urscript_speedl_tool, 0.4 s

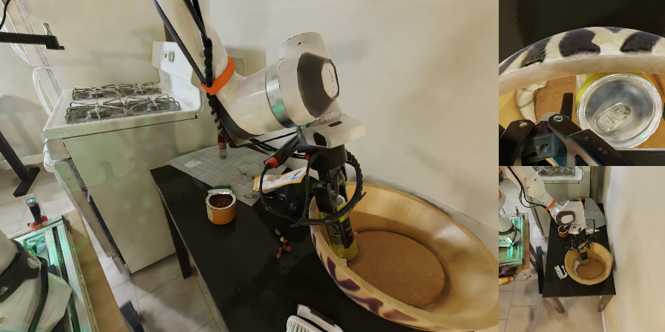R 209 304 309, 36 90 -25, 56 0 83, 76. Camera 447, 2 53 85, 100 -4 0

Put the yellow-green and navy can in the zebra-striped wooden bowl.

speedl(in_tool([0.002, -0.002, -0.071, 0.00, 0.00, 0.00]), a=5)
rq_move(26)
